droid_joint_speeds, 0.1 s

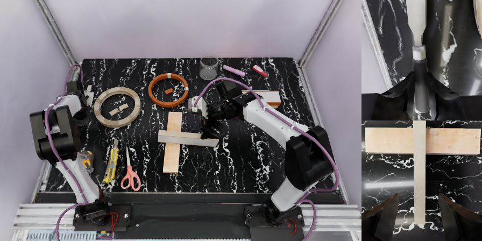R joints 27 95 71 -39 -39 -51, 289 -56 129, 2 72 -70, 100 -3 0, 60. L joints 15 111 71 -31 -14 22, 361 464 26, 25 33 -91, -2 -94 -35, 19. Camera -174 7 949, 52 2 -85, 1 -100 -2

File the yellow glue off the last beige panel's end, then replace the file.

[0.00, 0.00, 0.00, 0.00, 0.00, 0.00, 0.27, 0.00, 0.00, 0.00, 0.00, 0.00, 0.00, 1.00]
